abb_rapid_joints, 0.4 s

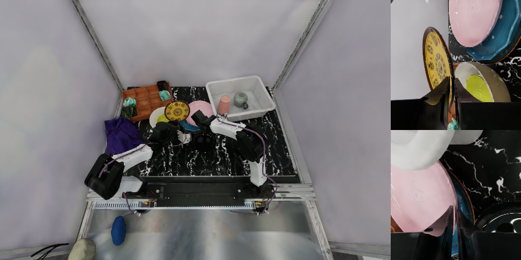R joints 43 115 79 -32 39 106, 395 -54 71, 65 -27 -71, -75 -39 -54, 4. L joints -31 75 31 23 5 76, 350 120 164, 76 -55 -34, -43 -3 -90, 4. Camera -178 15 971, 51 0 -86, 0 -100 0
T_ROB_R: MoveAbsJ [42.7,114.8,79.3,-32.0,39.2,106.4], vmax, fine, tool0;
T_ROB_R: g_MoveTo 3.5;
T_ROB_L: MoveAbsJ [-30.9,74.6,30.8,23.4,5.2,75.9], vmax, fine, tool0;
T_ROB_L: g_MoveTo 4.0;

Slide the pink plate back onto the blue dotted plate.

T_ROB_R: MoveAbsJ [44.1,114.6,79.8,-32.4,35.6,106.5], vmax, fine, tool0;
T_ROB_R: g_MoveTo 0.0;
T_ROB_L: g_MoveTo 0.0;
